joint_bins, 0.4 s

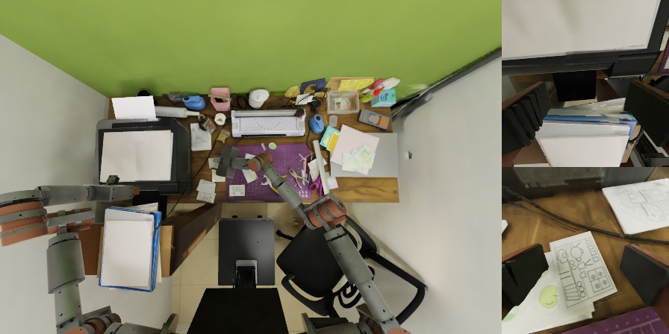R joints -24 99 42 -24 76 51 -54, 574 144 29, 14 69 -71, 98 -20 0, 72. L joints -154 -49 124 -113 -85 130 -71, 433 430 272, 0 -1 -100, -3 -100 1, 72. Camera 462 -37 897, 9 0 -100, 0 -100 0

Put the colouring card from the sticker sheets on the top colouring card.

128 130 131 134 129 128 121 255 128 128 128 128 128 128 128 255
